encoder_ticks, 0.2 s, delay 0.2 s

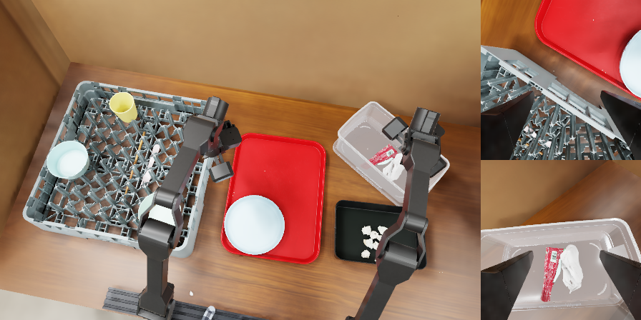R joints -9 136 128 -48 14 28, 579 -381 157, 50 -33 -80, -64 -77 -8, 86. L joints -8 119 108 -68 2 50, 443 186 154, 20 -6 -98, -83 -53 -14, 85. Camera 22 31 1158, 38 7 -92, 19 -98 0
1945,3597,3502,1503,2212,2366,86,1961,3399,3280,1277,2068,2619,85

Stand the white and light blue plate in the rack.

1945,3597,3502,1503,2212,2366,86,1715,3514,3285,1275,2045,2847,86
